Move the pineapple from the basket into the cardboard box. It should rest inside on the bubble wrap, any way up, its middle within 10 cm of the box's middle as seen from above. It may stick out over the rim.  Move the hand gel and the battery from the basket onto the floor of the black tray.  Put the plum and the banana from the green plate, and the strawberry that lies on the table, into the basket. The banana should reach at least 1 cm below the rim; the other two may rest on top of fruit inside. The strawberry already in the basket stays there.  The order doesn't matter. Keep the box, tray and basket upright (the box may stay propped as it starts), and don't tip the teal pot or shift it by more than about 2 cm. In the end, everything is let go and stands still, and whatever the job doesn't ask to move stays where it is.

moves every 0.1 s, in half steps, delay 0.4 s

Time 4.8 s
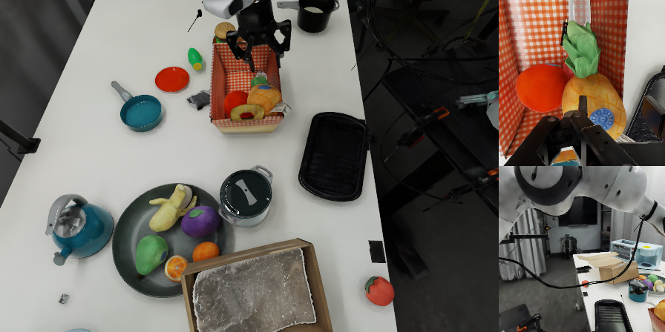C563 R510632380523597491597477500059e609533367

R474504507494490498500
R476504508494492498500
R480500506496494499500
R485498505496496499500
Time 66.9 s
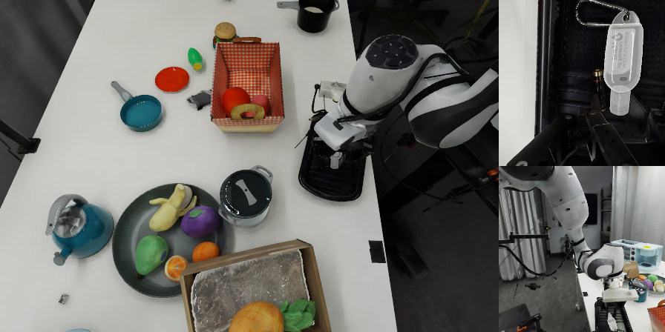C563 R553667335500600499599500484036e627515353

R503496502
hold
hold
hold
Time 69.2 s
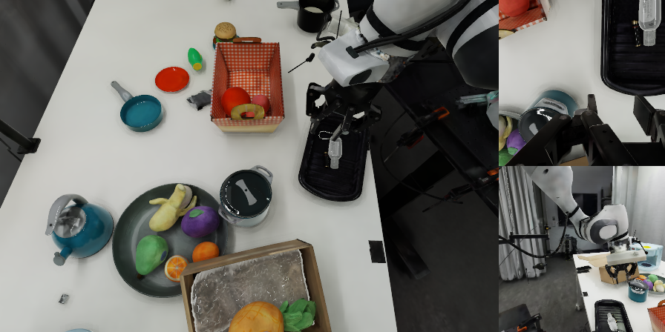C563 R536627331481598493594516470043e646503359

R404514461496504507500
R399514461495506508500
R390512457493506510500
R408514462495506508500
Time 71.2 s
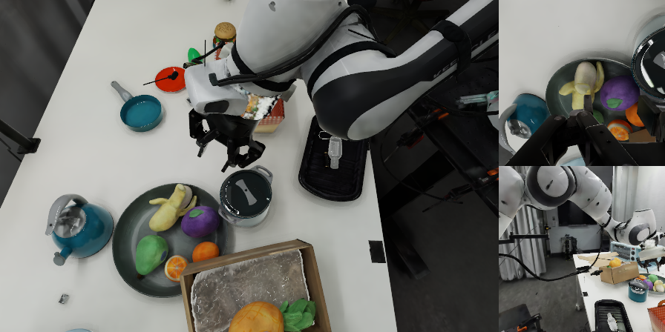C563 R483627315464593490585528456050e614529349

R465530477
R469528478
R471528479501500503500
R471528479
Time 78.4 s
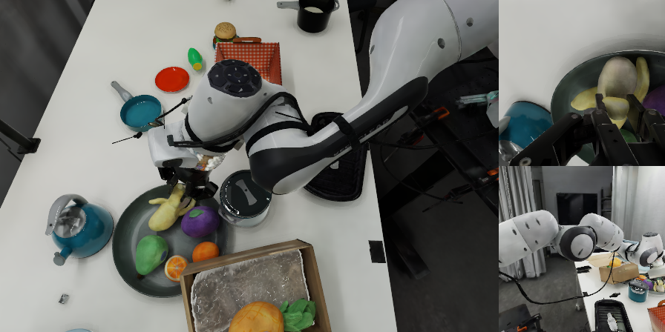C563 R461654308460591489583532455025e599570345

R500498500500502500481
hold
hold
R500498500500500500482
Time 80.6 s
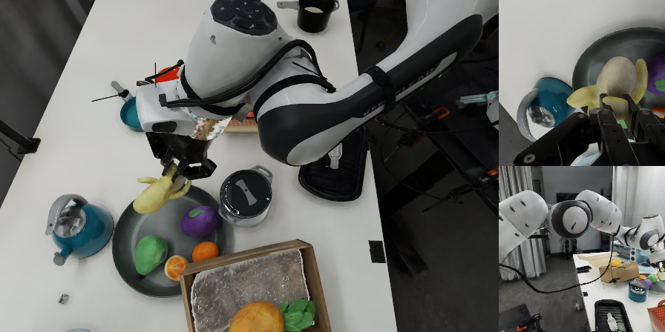C563 R463630309457590488582533453018e603551346

R508506495
R503502495
R501496496
R499494497
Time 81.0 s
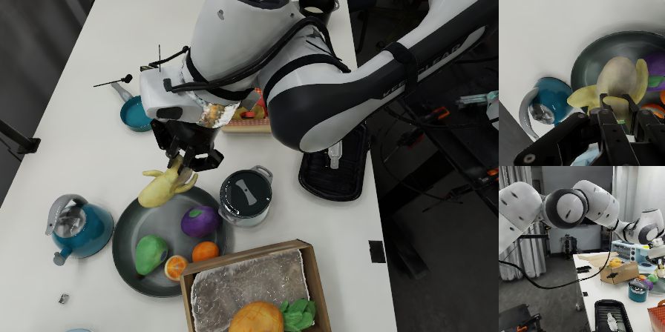C563 R466626311459591489583531454018e605544347

R498496499
hold
hold
hold
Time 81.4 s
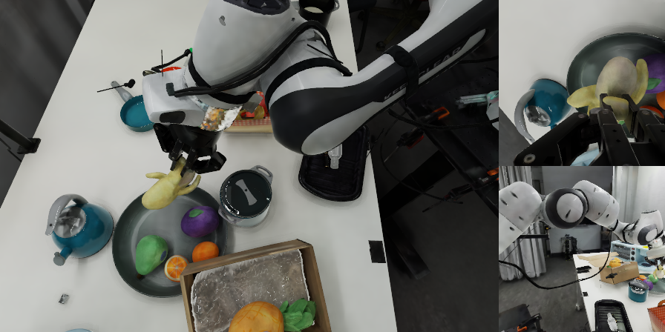C563 R467627310460591489583531454018e605544346

hold
R510490525500508500490
R519478551500516500490
R529468576500524500490
R535460592501528503490
R539458594501532503490
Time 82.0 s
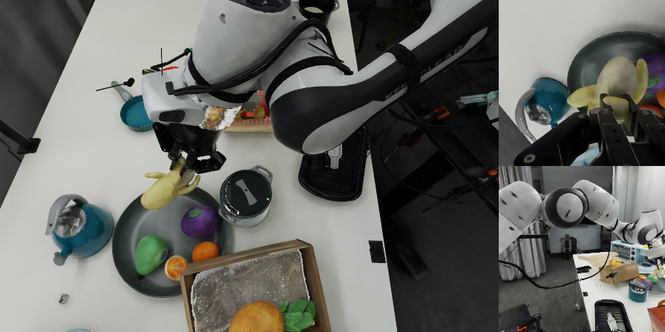C563 R467627310460591489583531454018e606543347

R534468572499526504490
R535474571498526503490
R537478572498528503490
R537478582499530504490
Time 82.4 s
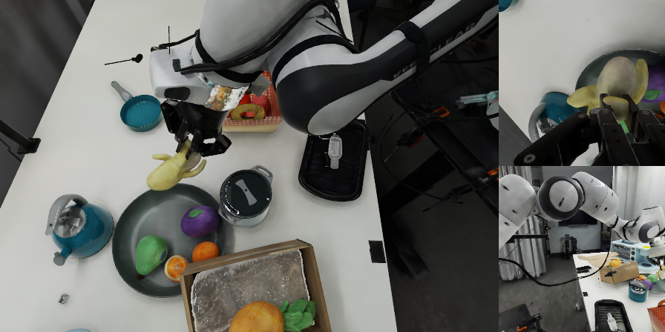C563 R470623320460591493579531447018e609537348

R528482566498524506490
R530482567498526506490
R532486571498528506490
R534486580500530507490
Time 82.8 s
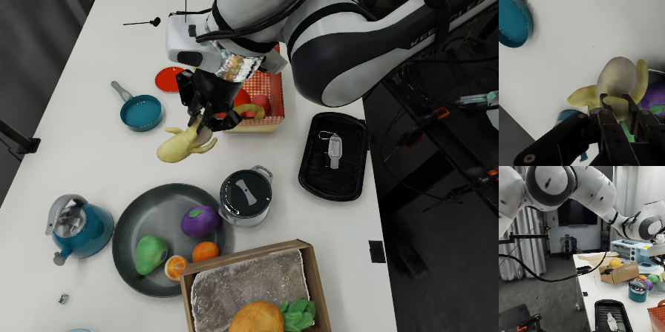C563 R475619331461592498573530438018e613529351

R527488565500524507490
R527488565500524507490
R529490569498526506490
R531490577498530506490
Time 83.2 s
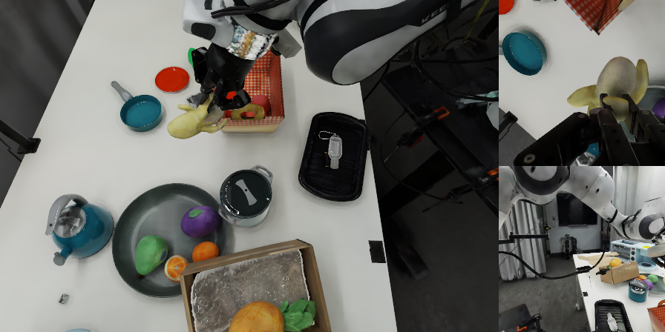C563 R480618342461592503565530430018e618524353

R523492563500524507490
R524490566500524507490
R526490567499526509490
R529490576499528509490
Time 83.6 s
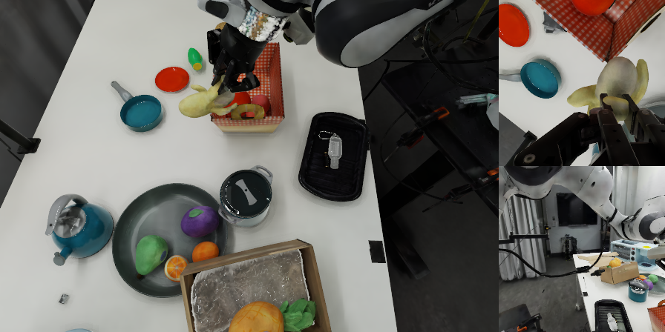C563 R485617354462592508557530424018e621520355

R522490562499524509490
R522490565500524507490
R523490567500526507490
R525490576500528507490
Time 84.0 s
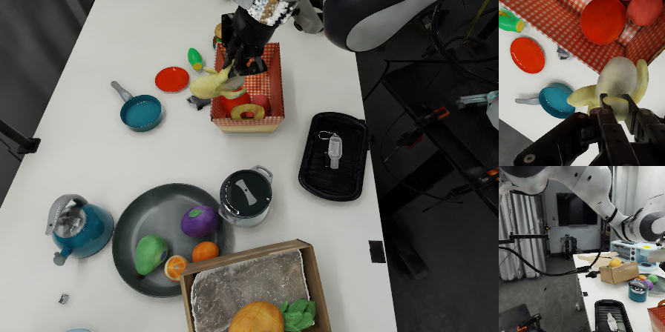C563 R490617365463592512548530418018e624517357

R518488560499522509490
R519490562499524509490
R520494568499526509490
R524496577500528507490
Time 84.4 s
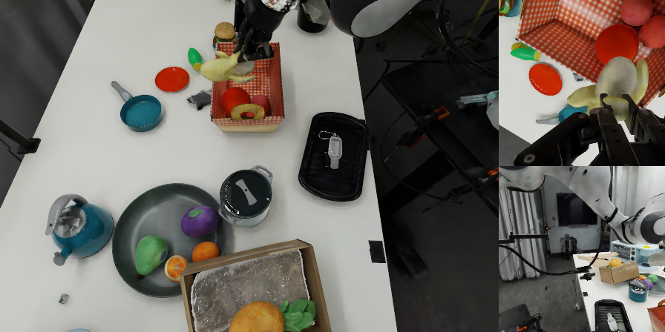C563 R495617376465592517538531413018e627514358

R515496562502522508490
R512514555502520508490
R508534550501520510490
R508550553501520510490
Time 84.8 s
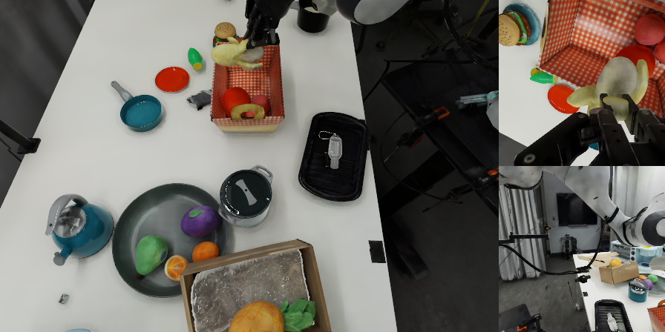C563 R500618387467592521528530409018e629513360

R500570543502516508490
R489584531502510508490
R478594519502506508490
R473574511501504510490
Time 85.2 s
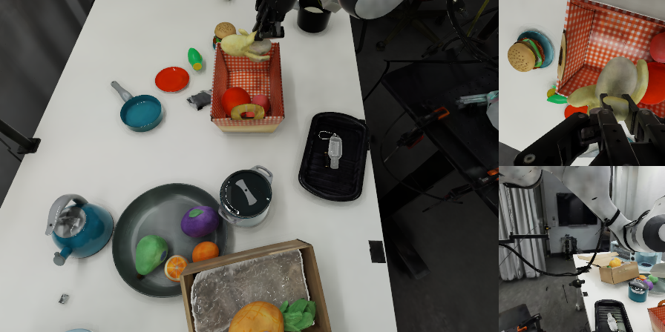C563 R505620395469592524520531407018e629512361

R470568506499504509490
R469560504499506509490
R469554504499506509490
R466548504498504511490
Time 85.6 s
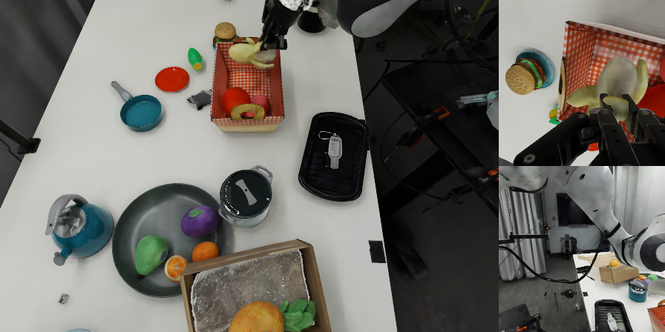C563 R509633400470592526516531406018e625515361

R466532504498504511490
R467526507498504511490
R467522507499504509490
R468520505499504509490
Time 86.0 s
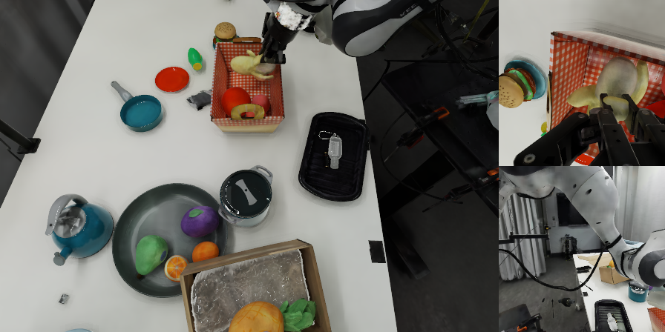C563 R509643400471592526516532406018e621519360

R466520504499504509490
R466516504498504511490
R465518506498506511490
R465520506499506509490
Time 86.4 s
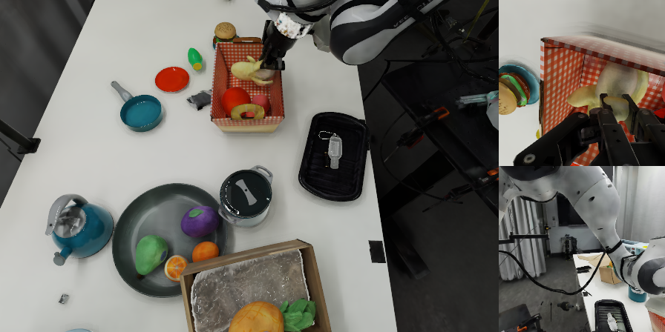C563 R509647400471592526516532406018e619522360

R467516507499506509490
R467514507499504509490
R468514505499504509490
R468512505499504509526
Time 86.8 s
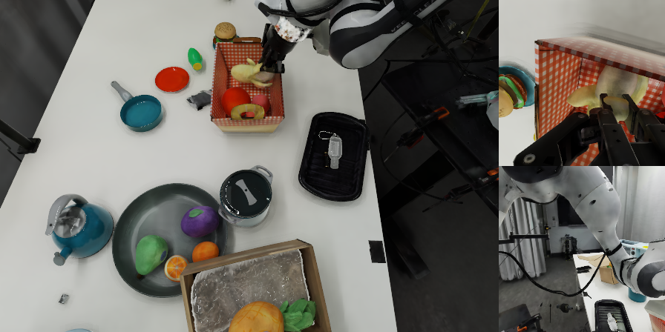C563 R509649400470592526516532406018e618523360

R468510505499504509526
R468508505499504509526
R468504505499506509518
R467502507499506509508
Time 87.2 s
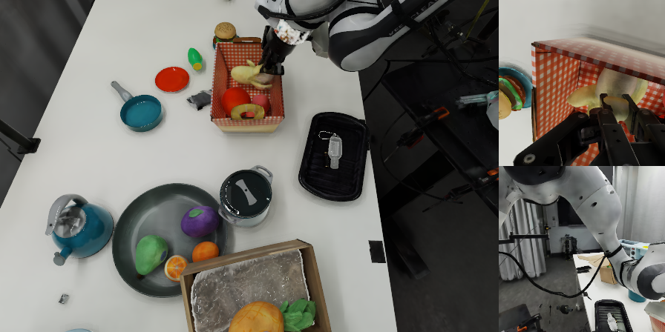C563 R509650400470592526516532406018e617523360

R465502506499504509500
R470504506498504506500
R478504505
R486504503
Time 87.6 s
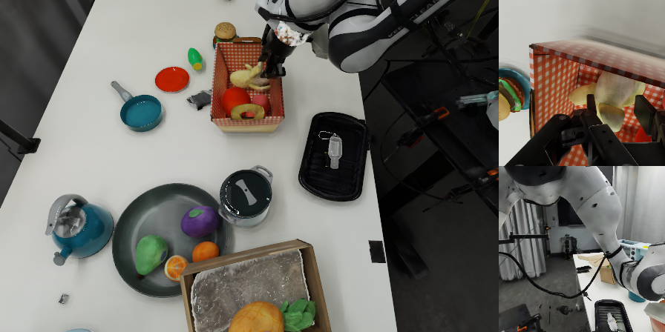C563 R509651400470592526515532406044e616524360

R494500501
hold
R504498498
R504498498
